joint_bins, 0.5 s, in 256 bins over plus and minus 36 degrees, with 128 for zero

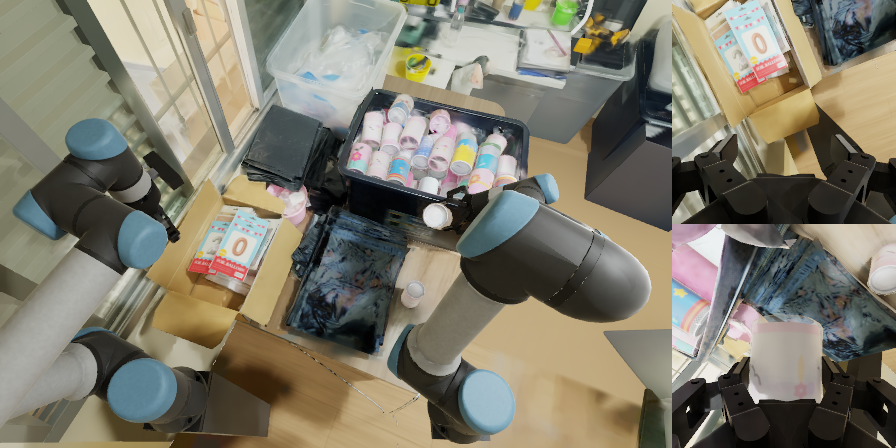R joints -215 -75 119 -112 -50 24, 510 -350 398, 13 69 -71, -89 -23 -39, 62. L joints -205 -118 116 -88 -89 16, 327 352 620, 1 2 -100, -66 -75 -2, 85. Camera -81 -48 1362, 50 1 -87, 3 -100 0

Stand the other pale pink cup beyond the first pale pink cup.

95 151 155 154 143 152 67 128 128 128 128 128 128 255
